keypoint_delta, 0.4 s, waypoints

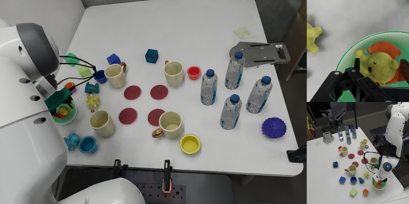R -571 794 515, 0 100 0, -71 0 -70, 66. Camera 856, -14 83 54, 99 17 0

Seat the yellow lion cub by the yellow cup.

R501499499461500462538500538
